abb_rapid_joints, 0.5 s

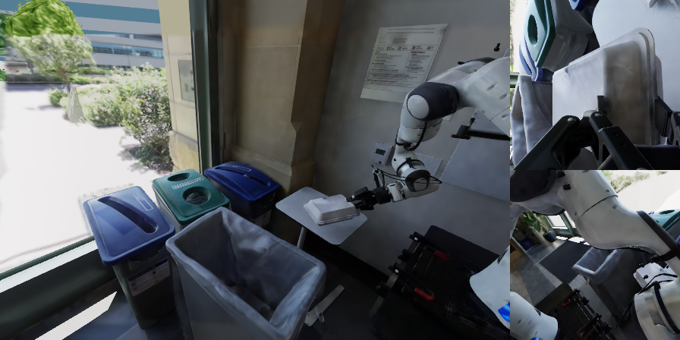R joints -11 58 -33 -119 108 97 93, 485 -227 144, 69 52 -51, -26 -48 -84, 48. Camera 198 686 698, 65 -61 -44, -66 -75 6
MoveAbsJ [-11.4,57.5,-33.5,-119.3,107.9,96.8,93.2], vmax, fine, tool0;
g_MoveTo 47.5;

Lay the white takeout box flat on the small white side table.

MoveAbsJ [-18.5,68.4,-30.0,-108.6,110.5,94.0,94.3], vmax, fine, tool0;
g_MoveTo 11.5;
